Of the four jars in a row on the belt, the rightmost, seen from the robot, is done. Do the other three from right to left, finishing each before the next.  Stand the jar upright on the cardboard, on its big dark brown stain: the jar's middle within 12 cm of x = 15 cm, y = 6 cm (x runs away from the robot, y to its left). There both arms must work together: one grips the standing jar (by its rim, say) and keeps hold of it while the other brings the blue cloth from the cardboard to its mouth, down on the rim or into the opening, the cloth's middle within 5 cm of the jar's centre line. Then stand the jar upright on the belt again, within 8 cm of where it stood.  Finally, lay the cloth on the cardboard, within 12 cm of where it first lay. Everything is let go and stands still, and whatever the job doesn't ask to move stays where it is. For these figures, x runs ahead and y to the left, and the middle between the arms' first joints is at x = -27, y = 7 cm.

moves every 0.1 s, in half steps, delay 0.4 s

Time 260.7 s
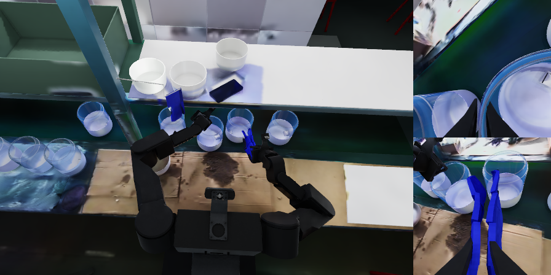C558 R558746390465557574594521528015e631752318 L496769451498575566576544452010e435722374

L486456570509488495490
L484460566509488495490
L493462545506492495490
L502472527506494495490
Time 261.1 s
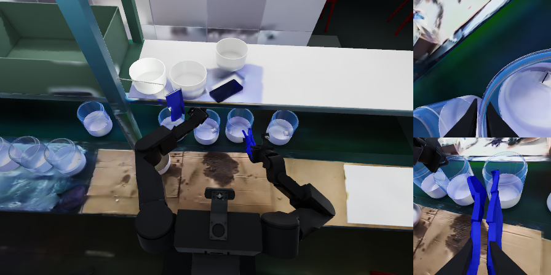C558 R558745390465557574594521528015e632752318 L491769462494575566579545457010e441720375

L510476520509498495490e512504501
L517486518509500495490e513510500
L516490512505500494490
L511494509
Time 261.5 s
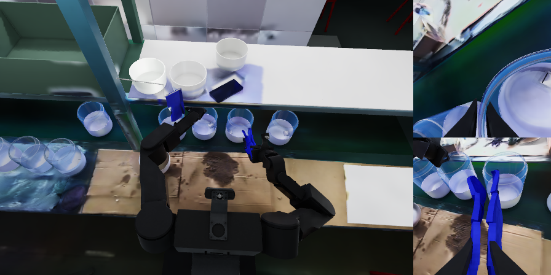C558 R558745390465557574594521528015e632752318 L488770467491575566580545461010e445720376

L511494509
L511500509
L512506507
L514510505
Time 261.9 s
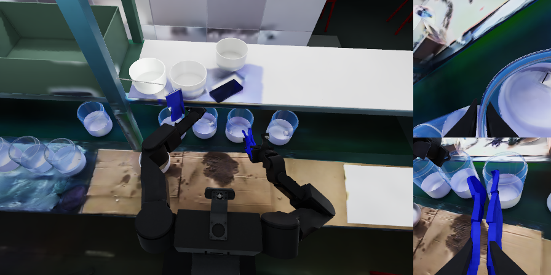C558 R558745390465557575594521528015e632752318 L489771469491573567581545462010e446721376

L512512504
L513510503
L514510501
L514510501
